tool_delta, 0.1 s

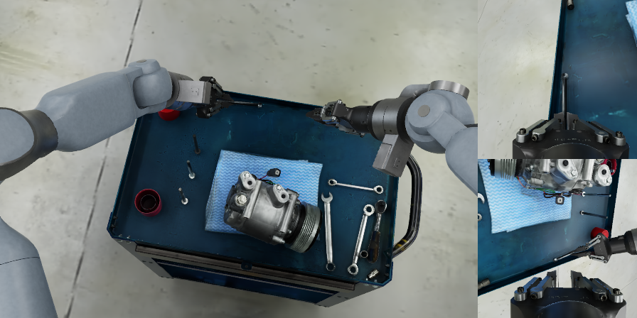R 149 955 421, -53 77 37, -78 -61 14, 21. L -19 1135 538, 53 81 27, -10 38 -92, 7. Camera 1160, 0 94 33, 100 0 0

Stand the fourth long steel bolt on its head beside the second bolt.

R500500500500500500501 L506499483502501508493
